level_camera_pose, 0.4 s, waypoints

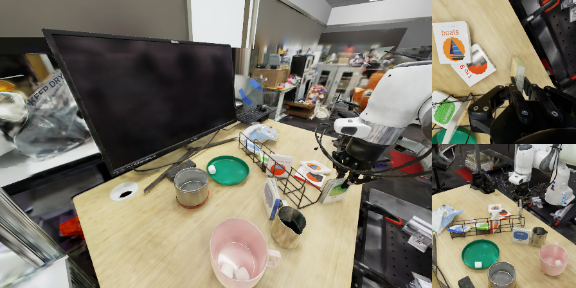R 420 354 360, 0 100 1, 20 1 -98, 21. Camera 444, 1 51 86, 100 -1 0
R605589340500600501520501402021

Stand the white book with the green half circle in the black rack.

R604586340500600500518500402000
